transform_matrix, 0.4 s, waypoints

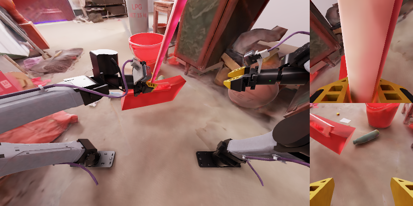R 274 -324 295, 56 68 -47, 77 -64 -2, 70. L 240 9 298, 28 -94 -21, -89 -17 -44, 23. Camera -77 9 549, 63 -1 -78, 0 -100 1
right matrix: 0.314 0.767 0.560 0.274 0.354 -0.642 0.680 -0.324 0.881 -0.015 -0.473 0.295; gripper: 0.070
left matrix: -0.372 -0.885 0.279 0.240 -0.309 -0.166 -0.936 0.009 0.875 -0.435 -0.212 0.298; gripper: 0.023

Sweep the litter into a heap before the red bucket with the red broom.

left matrix: -0.224 -0.754 0.618 0.261 -0.423 -0.496 -0.758 0.046 0.878 -0.431 -0.208 0.307; gripper: 0.000
